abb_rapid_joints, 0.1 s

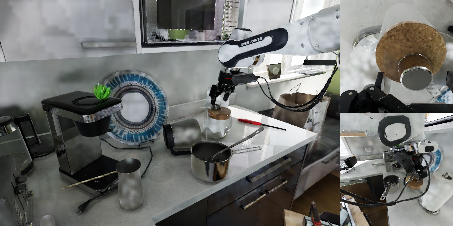R joints -20 5 -22 -102 7 121 -16, 503 -411 247, 22 -11 -97, 47 88 1, 87. Camera 321 526 559, 40 -84 -37, -90 -43 -1
MoveAbsJ [-19.6,4.5,-21.8,-102.2,6.8,120.9,-16.4], vmax, fine, tool0;
g_MoveTo 86.9;

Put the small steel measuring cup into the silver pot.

MoveAbsJ [-19.4,5.0,-21.6,-103.7,7.2,123.6,-16.7], vmax, fine, tool0;
